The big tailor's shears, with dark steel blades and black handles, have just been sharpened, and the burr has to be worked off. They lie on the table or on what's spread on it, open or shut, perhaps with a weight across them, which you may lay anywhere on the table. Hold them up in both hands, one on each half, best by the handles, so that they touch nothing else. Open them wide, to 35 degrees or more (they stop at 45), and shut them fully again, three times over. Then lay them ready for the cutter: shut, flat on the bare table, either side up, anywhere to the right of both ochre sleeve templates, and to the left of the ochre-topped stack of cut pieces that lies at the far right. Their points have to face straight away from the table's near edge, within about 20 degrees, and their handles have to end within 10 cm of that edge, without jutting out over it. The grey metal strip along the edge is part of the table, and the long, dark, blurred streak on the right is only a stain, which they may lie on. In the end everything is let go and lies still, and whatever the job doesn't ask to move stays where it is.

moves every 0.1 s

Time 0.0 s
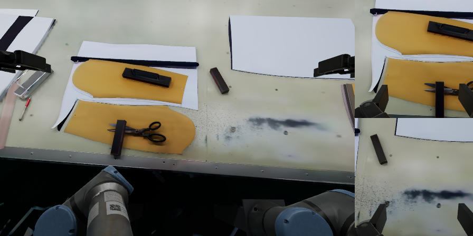C565 R602592325501590544600500497087 L409590327504588547600497497087

L502506499499500500500
L505512498497500500500
L511528495494501501480
L516539493491501501480
L523556489487502501482
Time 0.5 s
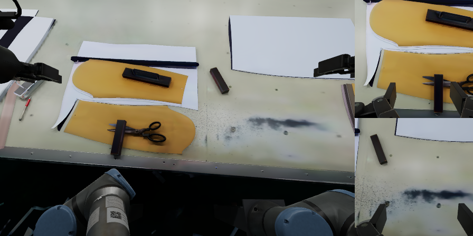C565 R602592325501590544600500497087 L413600325504592540600498497069

L526564488485501501500
L529571486484502502500
L529571487484502502500
L528571486484502502500
L527572487484501502500
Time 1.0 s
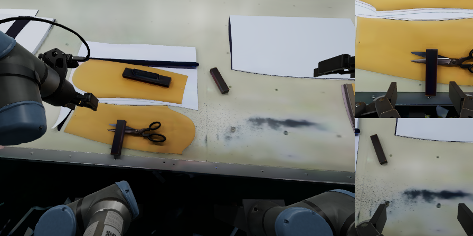C565 R602592325501590544600500497087 L426632319502599516600499494068

L526572487486501502500
L525572489487502501500
L520564491491501501500
L515556493494501500500
L508538496
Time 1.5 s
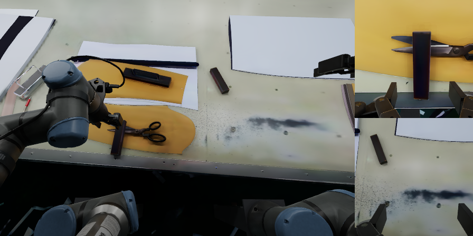C565 R602592325501590544600500497087 L435661314500600500600500493068

L504526498
L502511500
L501505499
hold
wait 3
L500506499
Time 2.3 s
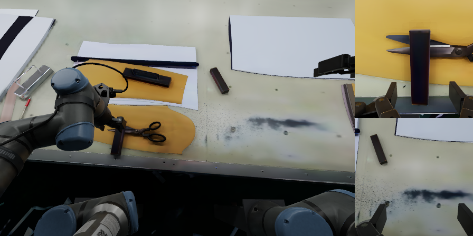C565 R602592325501590544600500497087 L436665314501600500600499492068

L500511499
L500526498
L500537497
L500544497
L500541498
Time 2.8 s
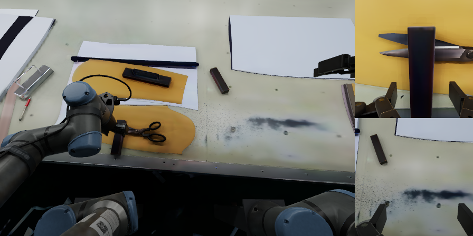C565 R602592325501590544600500497087 L436679313501600500600499492068

L500531499
L500522499
L500511500500500501460
L500506500500500501460
L500501500500500500460
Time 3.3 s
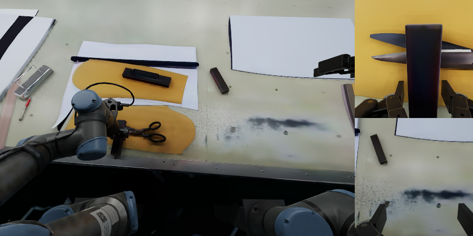C565 R602592325501590544600500497087 L436686313500600500600500492044

L500500500500500500460
L500499500500500500461
L500500500500500500461
L500500501500500500461
hold
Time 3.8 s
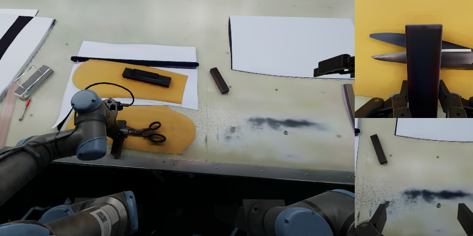C565 R602592325501590544600500497087 L436686313500600500600500492039

hold
hold
hold
L500492500
L500485500
L491470500500494499490
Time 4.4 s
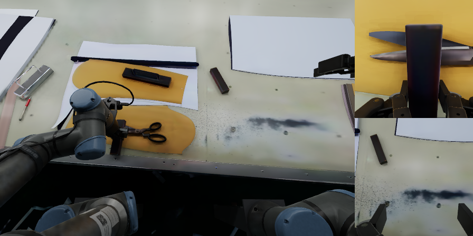C565 R602592325501590544600500497087 L436683312500600499600500493039

L482461500500487499490
L463468499500474499490
L453482497499466499490
L444495495498460499490
L445497494498460498490
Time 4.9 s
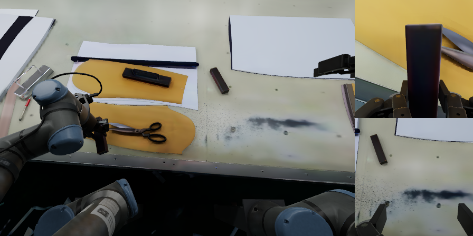C565 R602592325501590544600500497087 L418674310503600498593498538039

L444498495499460498490
L443498495499460498490
L444498495498460499490
L444499495498460499490
L444501495498460498490
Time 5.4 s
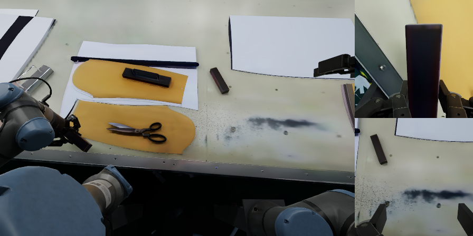C565 R602592325501590544600500497087 L393674308507600498552498585039

L443502495498460498490
L453515497498467499490
L464527497499474499490
L483531498500487499490
L492526499500494500490
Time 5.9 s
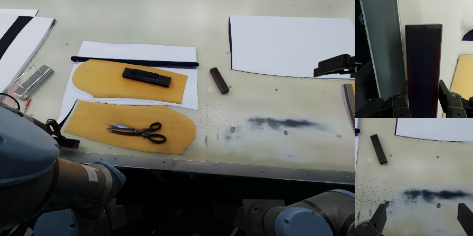C565 R602592325501590544600500497087 L376682306510600499513499599039

L500518501
L500514500
L500506500
L500502500
hold
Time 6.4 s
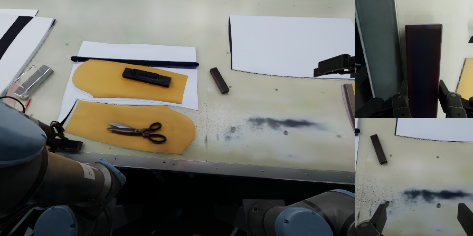C565 R602592325501590544600500497087 L376687306509600499513500599039

hold
L499499500500500500535
L499498500500500500535
L499494500500500500535
L500490500500500500526
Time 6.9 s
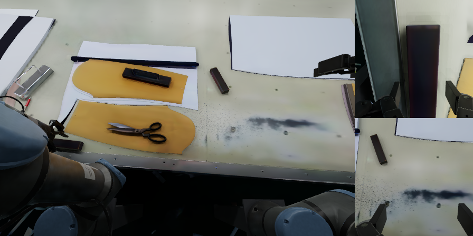C565 R602592325501590544600500497087 L376686306509600499513500599066

L502475500500500500514
L503463501
L522457504
L540460506500500501500
L561477509500501502500
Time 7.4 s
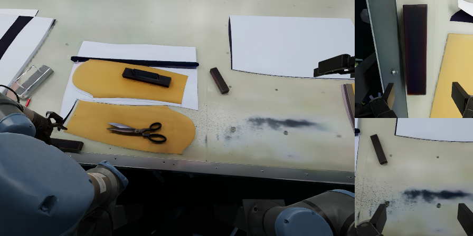C565 R602592325501590544600500497087 L385670308508600499513500599074

L566490510
L572502510500501502500
L572501510
L573502511501500502500
L572502510500500502500
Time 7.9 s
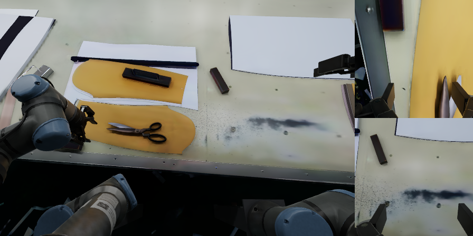C565 R602592325501590544600500497087 L417669313505600500514499599074

L572503510500500503500
L572503510
L570502511501500502500
L569501511500500502500
L559501509
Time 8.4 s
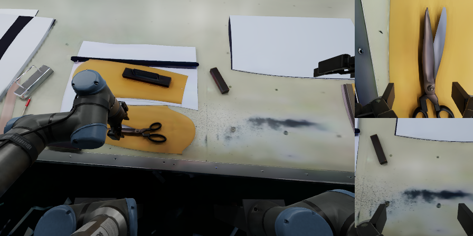C565 R602592325501590544600500497087 L449670318501600500514500599074

L551501508500501502500
L533501505
L524501503
L510501501
L505501500
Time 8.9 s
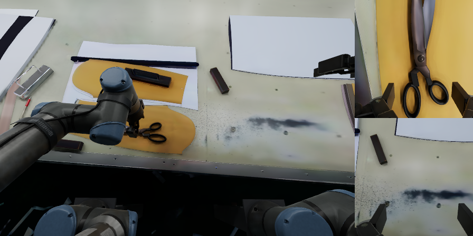C565 R602592325501590544600500497087 L462670320500600500515500599074

hold
hold
L500506500
L500511500
L500524500
L500534500
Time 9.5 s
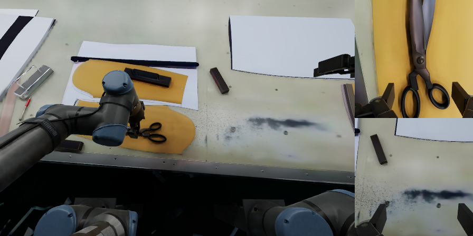C565 R602592325501590544600500497087 L462675320500600501515499599074

L500538499
L500535499
L500525499
L500519499
L500510499500499500460
